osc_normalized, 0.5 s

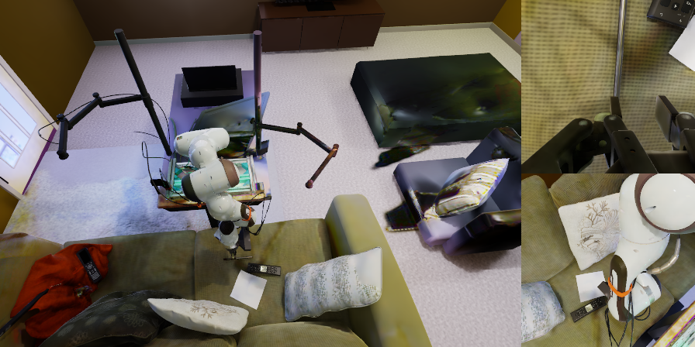R 349 91 126, 0 1 -100, 100 6 0, 35. Camera 905 190 1648, -58 5 -81, 9 100 0

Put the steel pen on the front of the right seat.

[-0.031, 0.014, -0.242, -0.006, 0.011, -0.025, 0.22]
